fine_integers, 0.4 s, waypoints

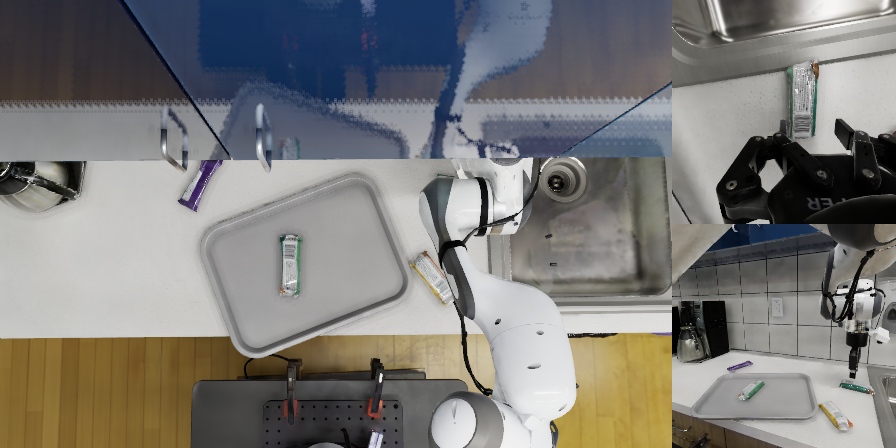R 615 -288 69, 1 1 -100, -99 12 -1, 64. Camera 360 -14 1414, 12 -1 -99, 0 -100 1
61463,-28785,6901,-20698,23444,-71,6447

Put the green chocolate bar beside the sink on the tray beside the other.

61812,-29204,5463,-20961,23448,116,6483
